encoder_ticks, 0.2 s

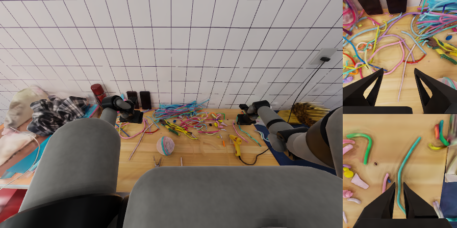R joints -25 28 -1 -58 10 56 -25, 565 -428 20, 34 0 -94, -1 -100 0, 19. L joints 0 29 10 -122 51 89 20, 501 281 133, 41 -3 -91, -9 -100 -1, 74. Torso joints 665. Base. Camera 63 60 631, 70 0 -71, 0 -100 -1
1764,2365,2035,1388,2158,2680,1760,19,2051,2384,2157,659,2628,3065,2270,74,665,0,0,2048

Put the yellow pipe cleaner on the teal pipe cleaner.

1764,2363,2036,1394,2155,2678,1760,20,2051,2384,2157,659,2628,3065,2270,75,665,0,0,2048
